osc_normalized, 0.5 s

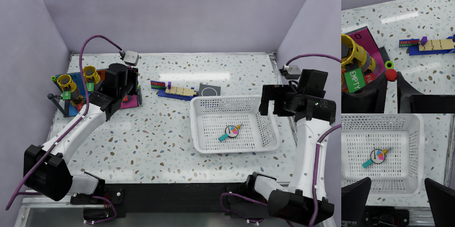R 248 -351 266, 64 1 -77, 1 -100 -1, 84. L 392 156 233, 87 -22 -45, -24 -97 0, 16. Camera -165 19 967, 49 -1 -87, -1 -100 0

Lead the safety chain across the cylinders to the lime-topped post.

[0.000, 0.000, 0.000, 0.000, 0.000, 0.000, -1.00, 0.084, 0.001, 0.001, -0.002, -0.002, 0.022, 1.00]
